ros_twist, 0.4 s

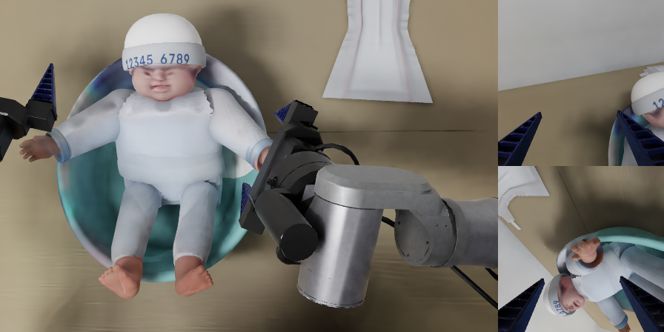R 390 -6 211, 49 13 -86, -80 46 -38, 103. L 532 323 239, 92 -26 -31, -28 -96 -1, 103. Camera 181 30 1032, 23 -2 -97, -7 -100 0

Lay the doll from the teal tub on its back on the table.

right_twist: {linear: {x: 0.000, y: 0.000, z: 0.000}, angular: {x: 0.00, y: 0.00, z: 0.00}}
right_gripper: {position: 0.103}
left_twist: {linear: {x: -0.074, y: -0.021, z: 0.041}, angular: {x: 0.61, y: 0.24, z: -0.28}}
left_gripper: {position: 0.103}
